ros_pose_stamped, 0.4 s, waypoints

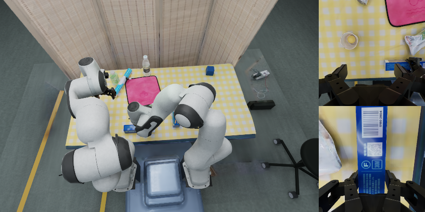R 264 138 46, 0 0 -100, -100 -2 0, 44. L 370 326 303, -1 0 -100, 1 -100 0, 85. Camera -195 2 1211, 48 -1 -88, -3 -100 -1
right_pose: {position: {x: 0.2640, y: 0.1380, z: 0.0465}, orientation: {x: 0.715, y: -0.699, z: 0.000, w: 0.000}}
right_gripper: {position: 0.0437}
left_pose: {position: {x: 0.3696, y: 0.3256, z: 0.3032}, orientation: {x: 1.000, y: 0.003, z: -0.003, w: 0.002}}
left_gripper: {position: 0.0849}

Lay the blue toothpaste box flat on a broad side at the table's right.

right_pose: {position: {x: 0.2645, y: 0.1382, z: 0.0922}, orientation: {x: 0.717, y: -0.697, z: 0.000, w: 0.002}}
right_gripper: {position: 0.0034}
left_pose: {position: {x: 0.3690, y: 0.3261, z: 0.3036}, orientation: {x: 1.000, y: 0.001, z: -0.001, w: 0.001}}
